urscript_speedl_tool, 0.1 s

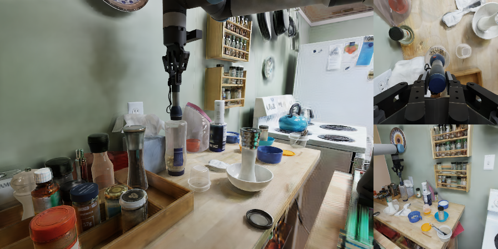R -39 -28 650, 1 100 1, 59 0 -80, 26. Camera 311, 0 19 98, 100 -1 0

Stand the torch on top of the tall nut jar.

speedl(in_tool([-0.004, -0.003, 0.011, 0.00, 0.00, 0.00]), a=5)
rq_move(255)
